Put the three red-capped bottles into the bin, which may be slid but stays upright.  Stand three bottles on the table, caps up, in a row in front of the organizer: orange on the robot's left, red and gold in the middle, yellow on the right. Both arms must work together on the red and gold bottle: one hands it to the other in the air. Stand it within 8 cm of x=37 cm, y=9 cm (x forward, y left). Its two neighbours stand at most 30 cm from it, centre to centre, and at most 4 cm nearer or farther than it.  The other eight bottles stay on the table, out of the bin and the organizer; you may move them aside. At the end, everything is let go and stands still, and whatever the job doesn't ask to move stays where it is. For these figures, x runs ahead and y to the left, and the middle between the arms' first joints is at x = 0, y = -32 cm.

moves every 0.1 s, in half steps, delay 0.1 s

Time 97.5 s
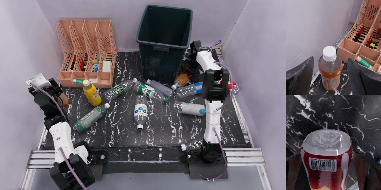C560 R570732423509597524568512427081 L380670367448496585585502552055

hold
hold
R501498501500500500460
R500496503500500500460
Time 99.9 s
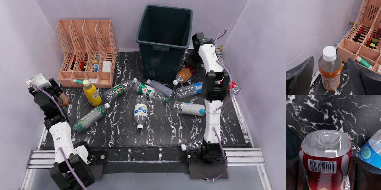C560 R570718421510597521568510427058 L380670367448496585585502552055

R497480500
R499488501
hold
R500510500
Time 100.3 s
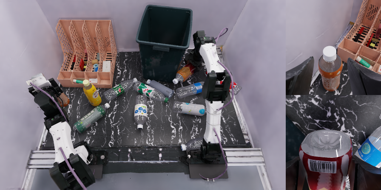C560 R569714421509597524568512427058 L380670367448496585585502552055

R500512500
R500512500
R500512500
R500512500
R500512500
R500510500
R500508503
R500506503
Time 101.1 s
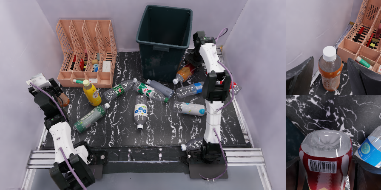C560 R569714421509597524567512427058 L380670367448496585585502552055

R500506503
R507490499503492500490 L530496507497504492506
R514476491503484500490 L559494511496508484506
R521448482506474500490 L585490511493512476505
R527414476511464497490 L591482505493510473500
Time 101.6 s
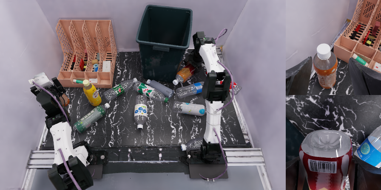C560 R569716420508597522570511429058 L386670369451499587587500549060

R532400476514464497490 L568488497491504475500
R535384467517464497490 L559502491489500475500
R530388459513464499490 L558510487486500475500
R524396448508462497490 L565508486486502475500
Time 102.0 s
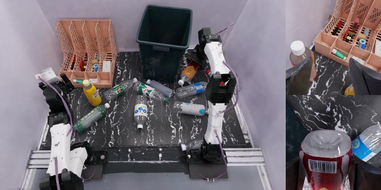C560 R573703417503595530580516443058 L400667370458507591590492542061

R517424455503470497490 L544502484490500479500
R510424450504474499490 L540498480491498480500
R504416448506476500490 L542500477491500480500
R501402439507476501490 L558498476490502479500
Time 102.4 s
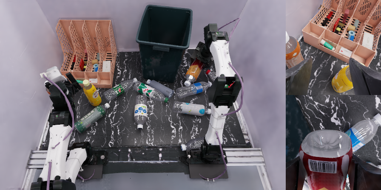C560 R573695411500595531587515453058 L408666368462514591590485540061

R505410449507482501490 L545496480493502482500
R500410443508486503490 L540496477491500483500
R493414439507490504490 L538500473490500482500
R486414427504492504490 L551496469490502482500
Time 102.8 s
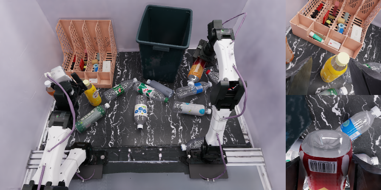C560 R572685406496594533590518459058 L416665367467518593591480536061

R488430438503492503490 L541496473493502484500
R477434435503496506490 L534498472493500484500
R469438435501500507490 L531500469491498486500
R457434427500502508490 L542496466491502483500
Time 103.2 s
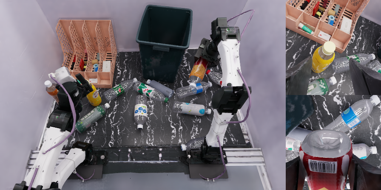C560 R571677398494594534590520461058 L423664363473523593591475533061

R463446438500502508490 L534494472493502487500
R455452438499508510490 L527496470493500487500
R446458441499512513490 L527498467491498486500
R435460435496516516490 L537496463491502486500
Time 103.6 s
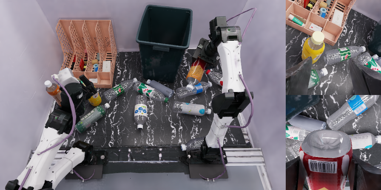C560 R564670390492593535589523460058 L430663360479527594591469529061

R447470445496514513490 L528496472493500487500
R445478451494518514490 L520500472493498490500
R439488456490522516490 L520502469491498489500
R425494456489526517490 L528498463493500487500
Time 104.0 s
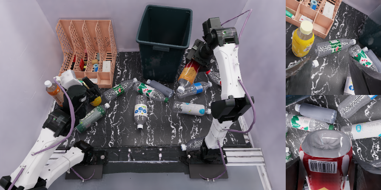C560 R554666384487593534585528455058 L437661356485529594590464526061

R439494465492520514490 L521496470493500490500
R443496461490526516490 L518498470493498490500
R445496459487530518490 L521502470491498492500
R442496459487532518490 L527502467491500492500
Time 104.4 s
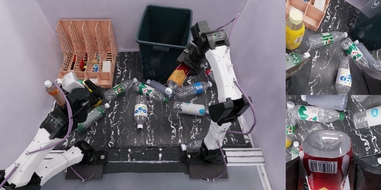C560 R542666379483594530578531446058 L442659351491531595588458522061

R429500455482532521490 L537502463491504492500
R426506452476534524490 L535502459491502489500
R448504462480530520490 L521502467493500493500
R446510466475530523490 L525502466493500490500
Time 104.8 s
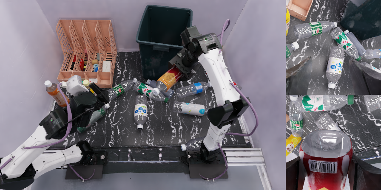C560 R530668373478595523566531432057 L452658344504534594586451514061

R441512469470530524490 L530502465493500490500
R431522471465530527490 L545502469493504487500
R422532473459528530490 L554504477494506486500
R422544482455528528490 L531512511496498490500
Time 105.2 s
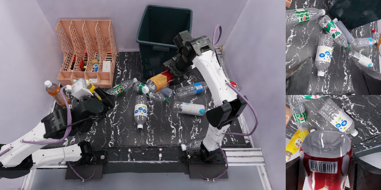C560 R522670370472595515555529422057 L459658340512536592583445510061

R419552493453528530490 L516512535497496494500
R417560499452528528490 L504512544
R414562499452526528490 L502518544500500503500
R412560497455524528490 L509516525500506506500
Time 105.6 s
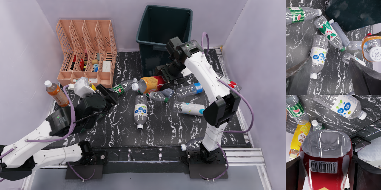C560 R510678367461592497540514410057 L460658345510537593579441515061

R412558497455522528490 L511512511499508507500
R426546497465518524490 L511510503499508507500
R425542496466512523490 L506512500497504506500
R422542493468508521490 L504512501497502506500
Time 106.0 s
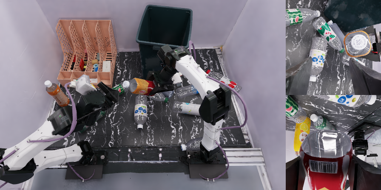C560 R501686367452587486532503405057 L462659346512536593579440513061

R432536492470506518490 L501514501497502506500
R436540490470502516490 L501512501497502506500
R445534490475500514490 L500510500
R453528493479500513490 L499508501
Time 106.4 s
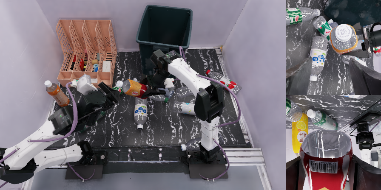C560 R490692366446581477530493405057 L462659346513537592580442512061

R458522492480498511490 L499506501
R463518492482498510490 L497504500
R467516493482498510490
R470510496484500510490
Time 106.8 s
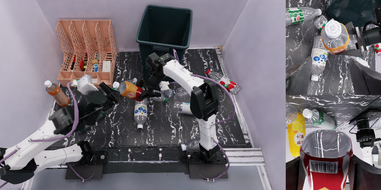C560 R486696365444578471531488406057 L462660346512537592581443513061

R472504497487500510490
R472500497490500510490
R473502496490498510490
R475504497489498509490
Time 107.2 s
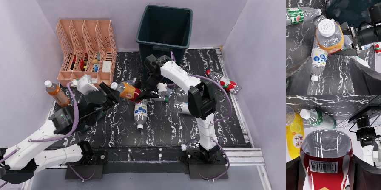C560 R483698364443576469532486406057 L462660346512537592581443513061

R479502499489498509490
R484498501490500507490
R487494501493500507490
R489490500494500506490
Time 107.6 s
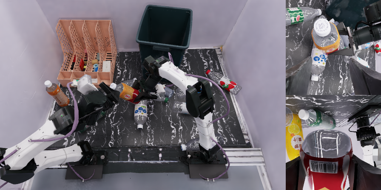C560 R482699364443575467532484407057 L462660346512537592581443513061

R489490500494500506490
R489490500494500506490
R493494499494500506490
R497500497494500503490
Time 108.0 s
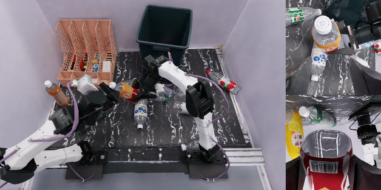C560 R480698364441574467533485407057 L462660346512537592581443513061

R500502497
R503502497
hold
hold
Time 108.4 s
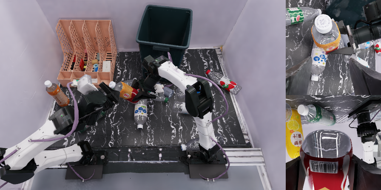C560 R480698364440572466533483407057 L462660346512537592581443513061

hold
L493510527
L486520548501498501500
L489518551
L506504548504508499500
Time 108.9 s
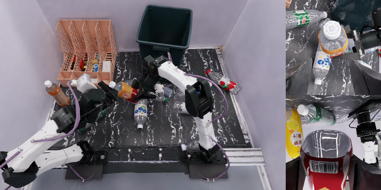C560 R480698364440572466533483407057 L457665352505540591581445520061

L521490544507512496500
L523488537507512496500
L520494534506510497500
L520492528506510497500
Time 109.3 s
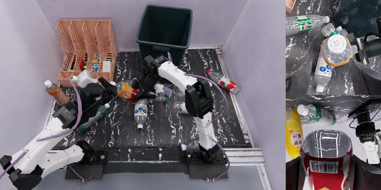C560 R480698364440572466533483407057 L458666356507540591582445518061

L516490530507508496500
L513486527508506494500
L513486521507506496500
L514488520507506496500
